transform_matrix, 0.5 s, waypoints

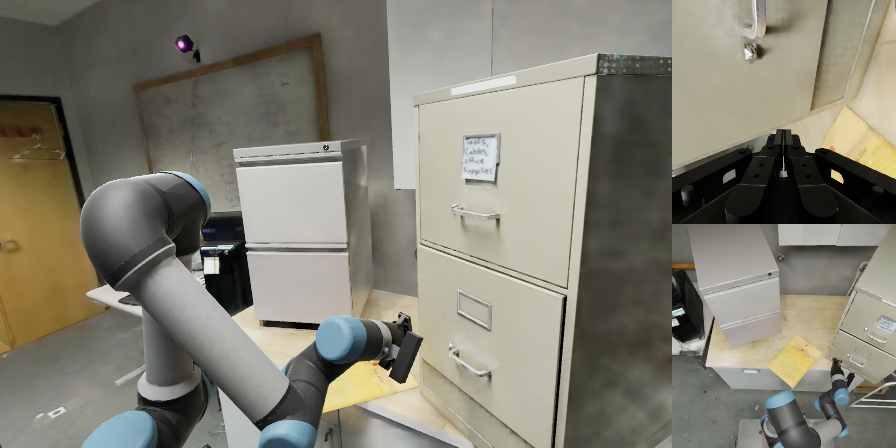R 496 -300 226, 87 -6 -49, -46 24 -85, 1. Camera -190 -596 690, 80 55 -23, 55 -83 -8
matrix: -0.167 -0.464 0.870 0.496 -0.969 0.240 -0.058 -0.300 -0.182 -0.853 -0.490 0.226; gripper: 0.001

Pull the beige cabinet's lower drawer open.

matrix: -0.350 -0.353 0.868 0.397 -0.905 0.368 -0.215 -0.358 -0.243 -0.860 -0.448 0.242; gripper: 0.000
